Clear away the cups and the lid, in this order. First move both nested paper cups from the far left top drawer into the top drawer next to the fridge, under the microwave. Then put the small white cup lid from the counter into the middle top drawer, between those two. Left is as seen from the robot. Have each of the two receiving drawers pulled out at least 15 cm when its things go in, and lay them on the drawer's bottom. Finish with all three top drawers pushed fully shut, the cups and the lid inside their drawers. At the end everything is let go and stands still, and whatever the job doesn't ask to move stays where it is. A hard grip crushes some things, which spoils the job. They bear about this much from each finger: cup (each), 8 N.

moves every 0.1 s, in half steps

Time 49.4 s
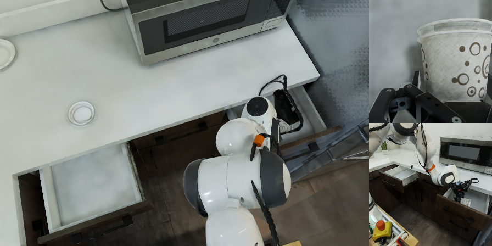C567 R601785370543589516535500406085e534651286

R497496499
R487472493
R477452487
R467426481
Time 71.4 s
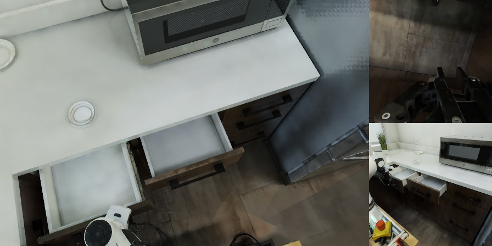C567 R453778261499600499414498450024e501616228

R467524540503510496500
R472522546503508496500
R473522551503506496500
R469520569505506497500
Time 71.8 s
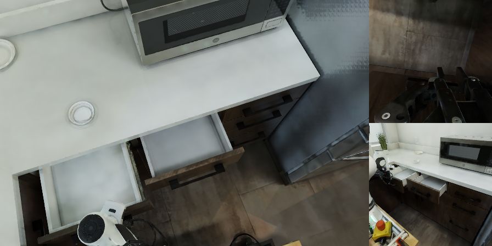C567 R449779264499600499413499451024e498618228

R466520586506504499500
R457518611513504502500
R449518631515502503500e451546524
R446516642515502503500e451550528
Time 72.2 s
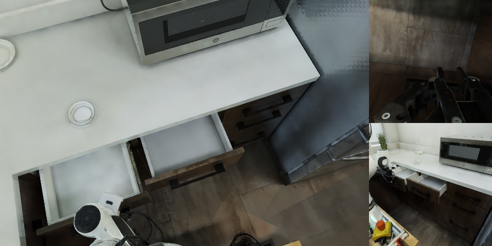C567 R446779272499600500411499454024e496620230

R446516646515500503500
R444516645516498505500
R445516644516496505500
R447516644518496504500
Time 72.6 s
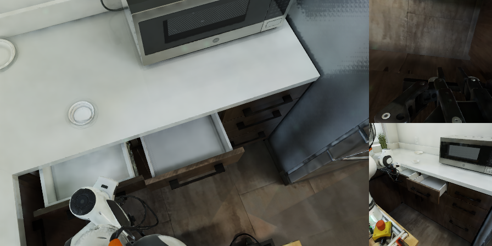C567 R439779286497600505411500455024e492624233

R449518643517496502500
R451518642517496502500
R451516642517496502500
R451516642517496502500
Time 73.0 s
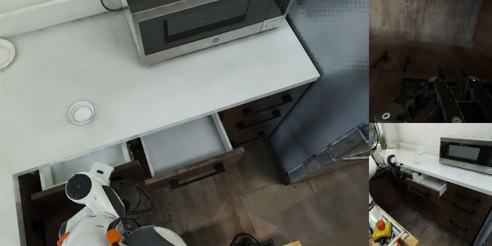C567 R434778298495599509411500455024e490628237

R452518641517496502500
R458518626514496501500
R464518612511494499500
R472518596508494498500
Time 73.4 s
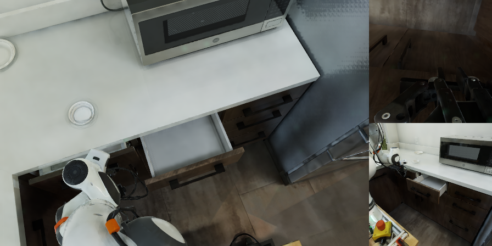C567 R429778312494599513411500455024e487634241

R477518585508494498500
R481520576508494498500
R483520570508494498500
R484520567506496499500
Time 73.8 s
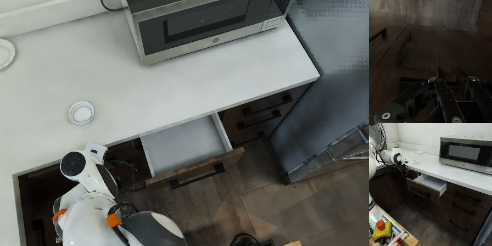C567 R427778317494599513411501455024e486636243

R485520567506496499500
R486520564506496499500
R488520563506494499500
R490520558506494499500
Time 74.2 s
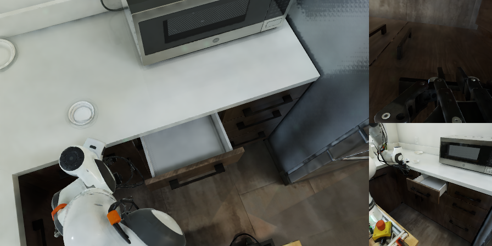C567 R425778321494599513411501455024e486638245

R491520552506494499500
R500510530508496498500
R509502509509496500500
R518486488508494498500
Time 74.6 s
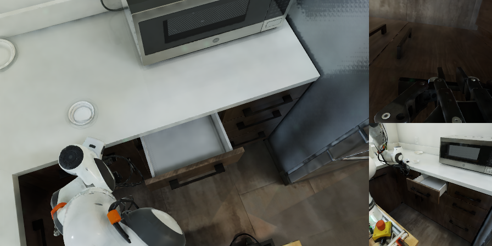C567 R425778321494599513411501455024e486638244

R527472465508494498500
R532448463507488496500
R532428467505482493500
R528400481506472490500
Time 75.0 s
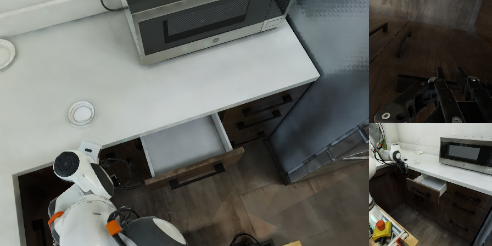C567 R425772317494599515413502450024e487633241

R528378489503466485500
R526366493502460483500
R524360494501458481500
R521376500501460484500
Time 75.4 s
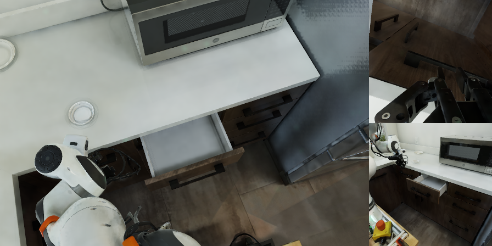C567 R426750316498599515425509434024e496622235

R517396507501462484500
R505418527505462484500
R495432546507460483500
R482452568509460484500
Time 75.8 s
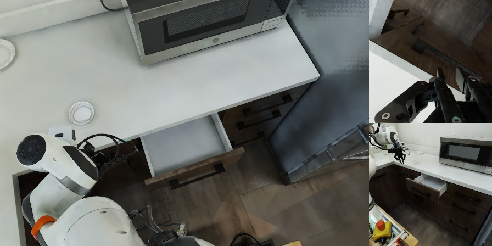C567 R426734317501599516439513422024e502617233

R473468585511462483500
R468486601513464482500e444550527
R461502614514464484500
R457516616514466484500
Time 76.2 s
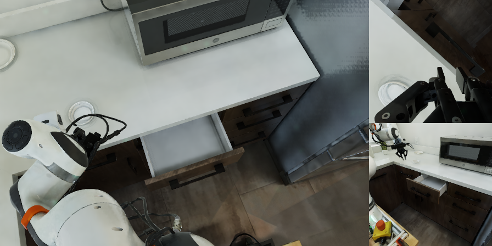C567 R422728325503598520452519414024e501618235

R454522617514466484500
R452522618514468484500
R452520614514468484500
R463520588511476487500
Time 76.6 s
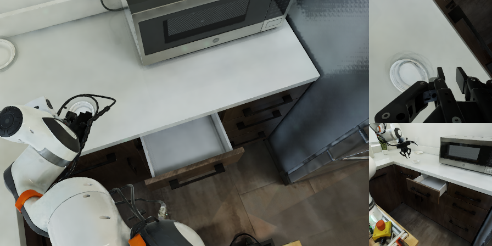C567 R416727340504596527468527409024e494627240

R464522578510478488500
R469524569508480489500
R469522566508480489500
R474524561507482492500
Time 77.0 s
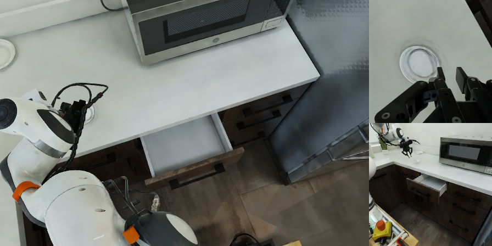C567 R413726348505595530476531408024e490632244

R477532551507486492500
R483538541505488493500
R486544533503490494500
R486544530503492494500
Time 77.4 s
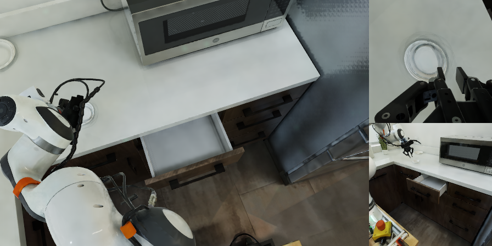C567 R412728351505595532480532408024e489635246

R488544529503492496500
R488542529503492496500
R490540528503492496500
R489534526503494496500
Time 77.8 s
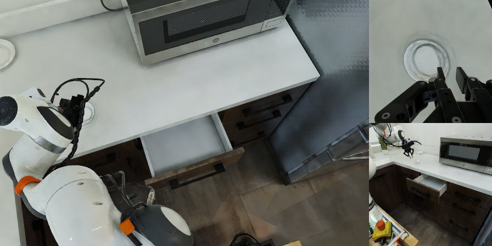C567 R411730352506595532481533407024e488637247

R489530522504494498500
R490528519504494498500
R489526517504494498500
R490526519504494498500
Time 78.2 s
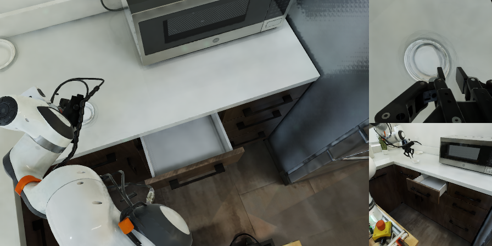C567 R411731353506594532482533407024e487638248

R491524518
R492518515
R494510510
R496502505
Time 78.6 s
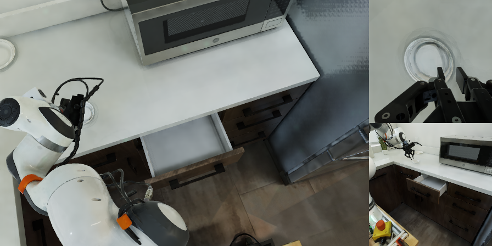C567 R410735355506594534484534407024e486641249

R497496499
R501494497
R503496496
R504498495
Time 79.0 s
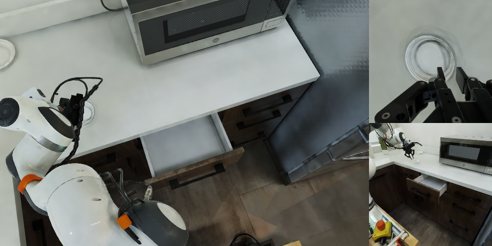C567 R409734356506594534484535408024e486641249

R504498495
R504498495
R504498495
R504498495
R504498495
R504498495
R504498495
R504498495
R504498495
R504500495
R503500496
hold
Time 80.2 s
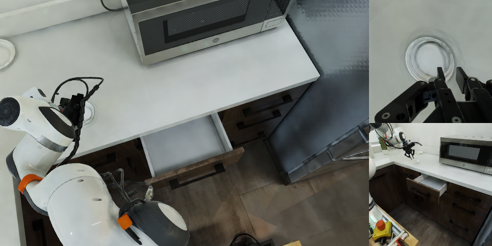C567 R410734355506594534484534407024e486641249

hold
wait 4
R499518503
R499536503
R500550504
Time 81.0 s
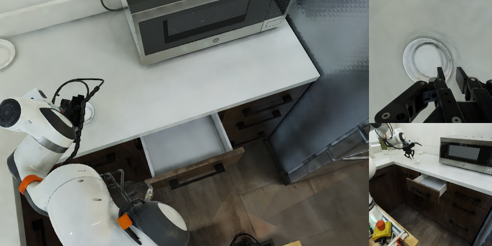C567 R410735355506594533484534407024e486640249

R498558510
R496556514
R495550516
R493536517
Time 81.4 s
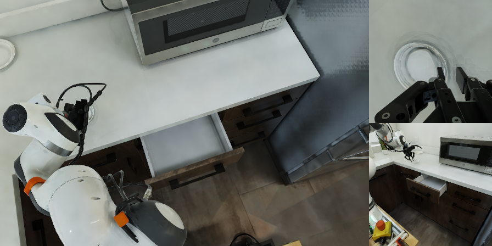C567 R411742354507594533485534407024e485643249

R493524517
R492514515
R492510515
R492510515501504502476
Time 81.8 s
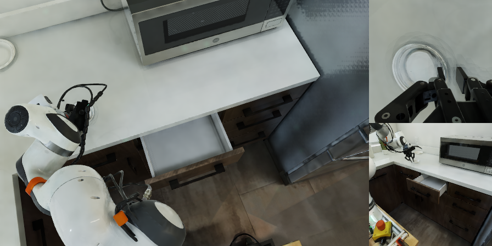C567 R411743354507594534485534407024e485643250

R491510514501504502476
R490508512501504502479
R490506507499502503489
R492506502498502501493
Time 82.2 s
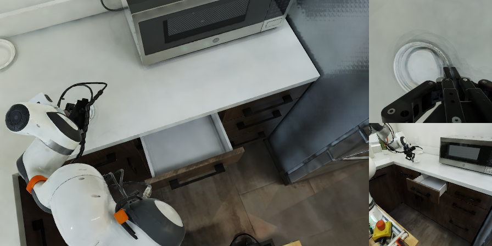C567 R410744357506594534485535408007e485645251

R495506498498502501493
R498506496498502501493
R501506493
R502506492
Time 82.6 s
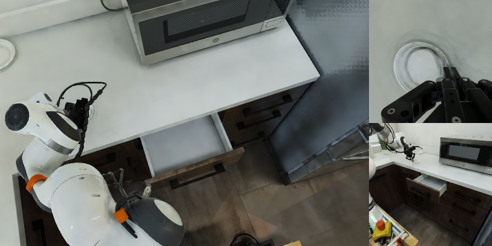C567 R410744357506594535484535408007e484645251

R502506492
R502506492
R505490493
R505476493
R519460490
R535444488
R552440486
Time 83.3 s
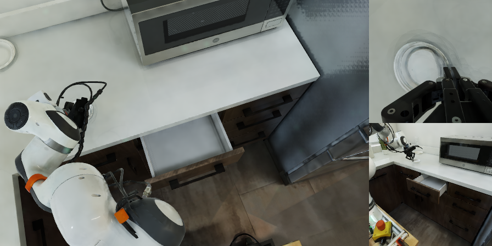C567 R409743357505594534483535408006e485645251

R565442481
R572448478
R563458478
R557464479500496496493
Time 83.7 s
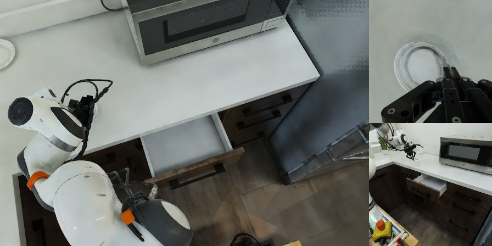C567 R415738357505594533480533408006e488640250

R551468482502494495493
R549470485502492495493
R547468486503492496493
R545466487504492495493
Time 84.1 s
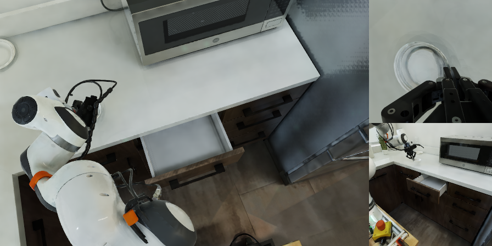C567 R418737356506595531480532407006e489637249

R545466487504492495494
R544466488504490495494
R537470489504490495494
R533472489505490497494
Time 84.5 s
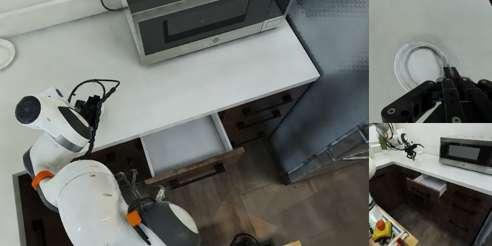C567 R421737355506595531480532407006e490635249

R528472489505492497494
R527474490504492495494
R525472491504492495494
R525472491504492495494
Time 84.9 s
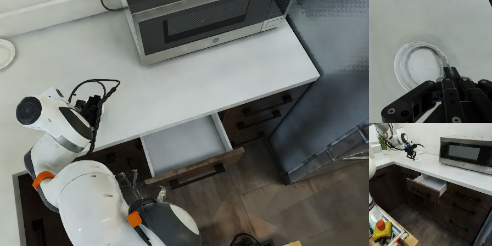C567 R421736355506595532481532407006e491634248

R524478490503494496494
R523488488
R519502490
R513510495
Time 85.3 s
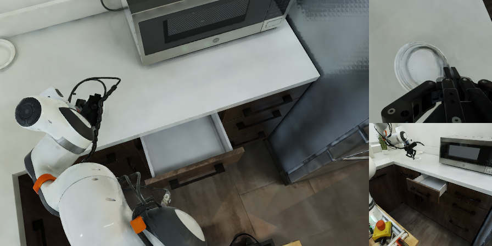C567 R424732354506594533483534407006e493630246

R506512499
R499508503
R496504505
R494500506
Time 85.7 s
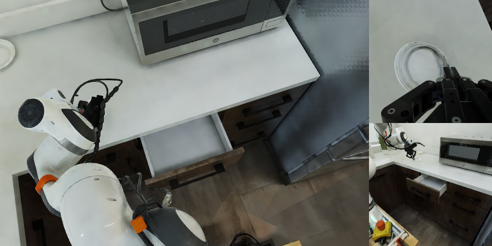C567 R425733353506594533484534407006e493630246

R494500506
R494500506
R494500506
R494500506
R494500506
R496500505
R496502505
R497504504
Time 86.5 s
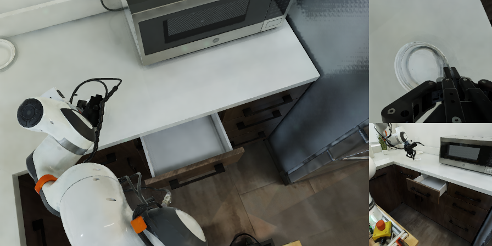C567 R424733354506594533484534407006e493630246

R499504503
R501504502
hold
hold
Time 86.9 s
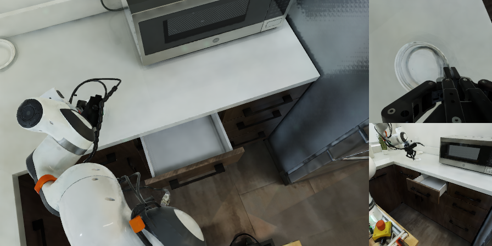C567 R424733354506594534484534407006e492631246

hold
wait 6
R528500494500510500494
R555500489500520500494
R582500484500530500494
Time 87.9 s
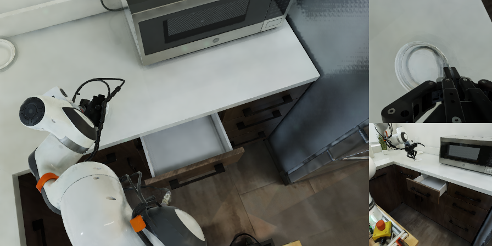C567 R426733355508594533480534408006e493631246

R600500474500534500494
R608496465498536501494
R609494458498536501494
R610492455498536501494
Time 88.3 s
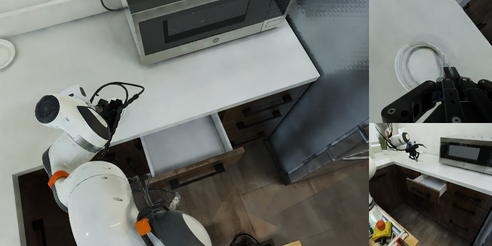C567 R441734356515594531462535414006e495627244

R609492454498536501494
R608494452498536501494
R608494452499536503494
R606496453499536503494
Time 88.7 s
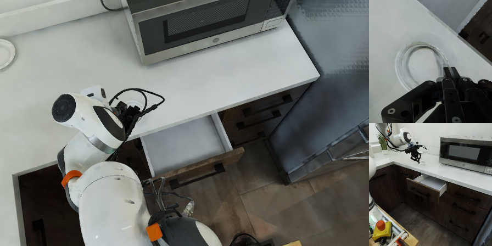C567 R457734353521594528446535423006e499623242

R606496453499536503494
R604496452499534503494
R604496452498534501494
R602496453499534503494
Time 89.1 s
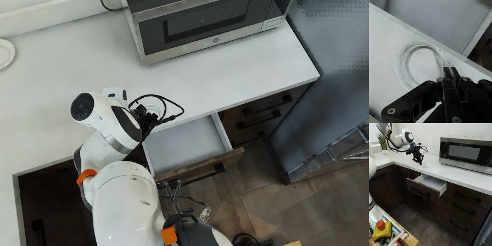C567 R472734351526593524433535435006e504619240

R600498454499536503494
R599498452499536503494
R599498452497536504494
R597500453497534504494
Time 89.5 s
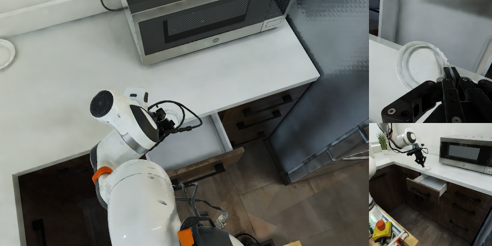C567 R487734349530593519422536449006e508616239

R596500454497534504494
R589514455499532503494
R583530456500530504494
R561556461500524504494
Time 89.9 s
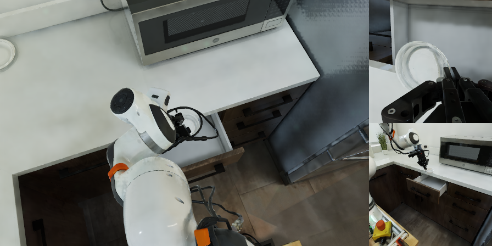C567 R500736346533593514415536462006e511614239

R541576467500516504494e483512507
R520592478501508506494
R507604487502504504494
R502610495
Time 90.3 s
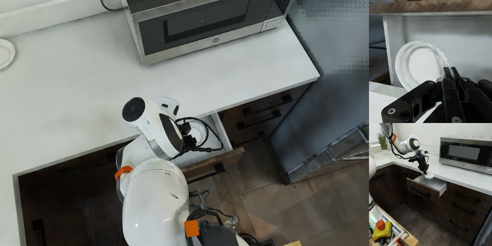C567 R505747342534594510412535468006e507617242

R499614498
R498612501
R498610501
R499608503502496504494
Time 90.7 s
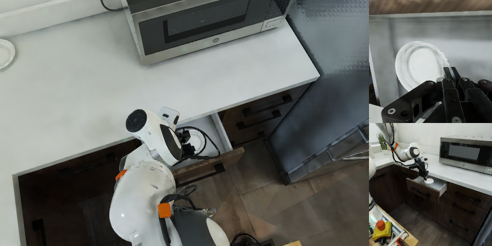C567 R505763341534593510412536469006e500625247

R497606506500496504494
R496598509500496504494
R495592512500494504494
R495578512502494504494
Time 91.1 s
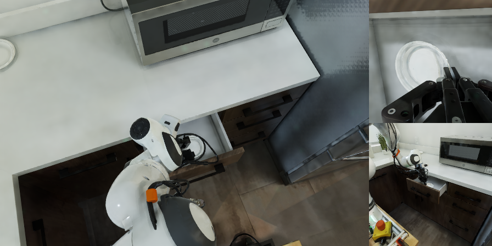C567 R506775341534593510412536470006e495632252

R494566510502494504494
R493544508502496504494
R493526508501496506494
R493512508501496506516
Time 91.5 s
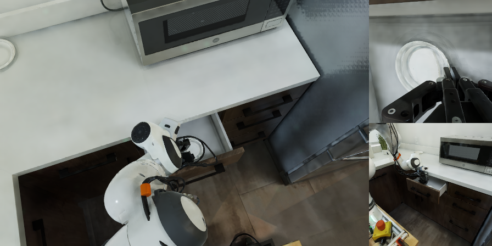C567 R506783342535593510412536469006e493638255

R494504506501496506516
R495502503501496506515
R494504501501496506506
R496504500
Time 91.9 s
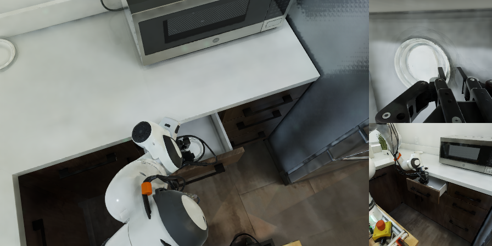C567 R505784343533594511412535469022e493638255

R498502496
R502500495
R502500495
R501498493
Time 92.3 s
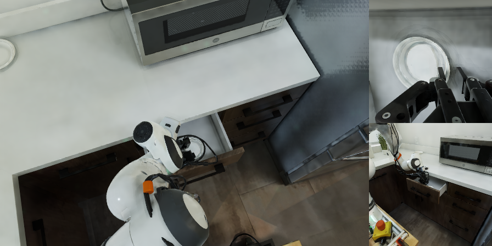C567 R505784343532594512412534468022e493638256

R501498493
R502498495
R492474493
R485452492
